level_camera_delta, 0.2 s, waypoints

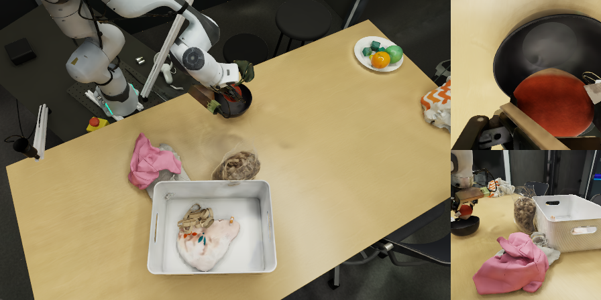R 27 974 739, 34 89 31, -69 2 72, 74. Camera 1104, 0 90 44, 100 0 0

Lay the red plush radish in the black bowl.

R502548524501496495460
